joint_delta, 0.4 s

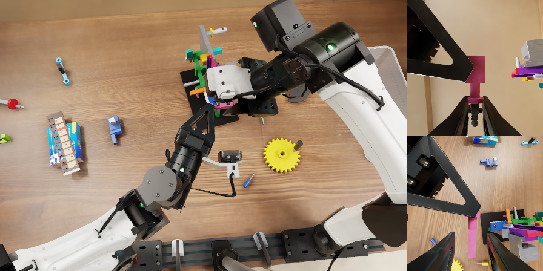R joints 29 90 103 -80 -27 -64, 251 -19 313, 9 58 -81, 98 9 17, 34. L joints -58 56 22 42 -30 103, 245 20 300, 88 -46 12, 18 9 -98, 15. Camera -41 47 891, 37 -2 -93, -8 -100 -1

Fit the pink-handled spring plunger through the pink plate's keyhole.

R513498479528508513499 L500500500500500500485
